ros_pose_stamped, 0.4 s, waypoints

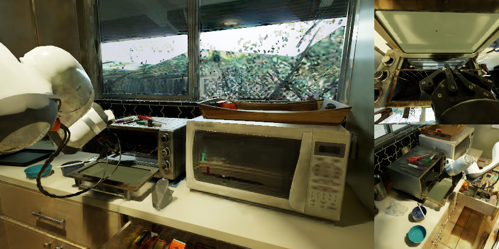R 669 113 147, 65 9 -76, -13 99 1, 0. Camera 32 -610 437, 86 48 -18, 49 -87 -1
pose: {position: {x: 0.6693, y: 0.1129, z: 0.1475}, orientation: {x: -0.062, y: 0.936, z: 0.027, w: 0.347}}
gripper: {position: 0.0001}

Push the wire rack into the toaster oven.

pose: {position: {x: 0.7173, y: 0.1181, z: 0.1326}, orientation: {x: -0.067, y: 0.944, z: 0.026, w: 0.323}}
gripper: {position: 0.0000}
